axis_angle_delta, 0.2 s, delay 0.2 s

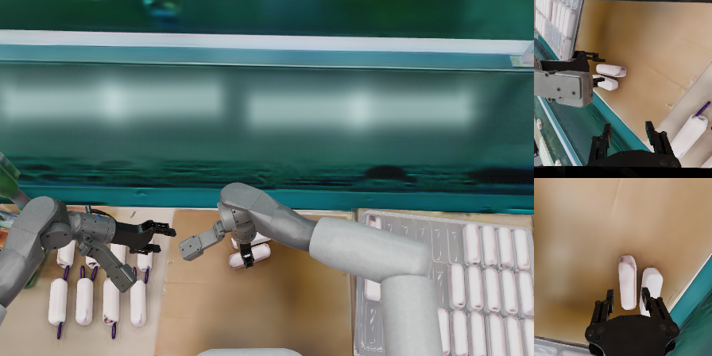R 424 50 72, -1 1 -100, 93 38 0, 45. L 423 231 150, 14 -67 -73, -41 63 -65, 54. Camera 59 -4 1197, 45 0 -89, 2 -100 1

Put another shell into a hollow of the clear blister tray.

right position: 0.2 -0.1 -0.8; rotation: -0.79 -0.40 0.47 0.4
left position: 0.0 0.0 0.0; gripper: 5.4
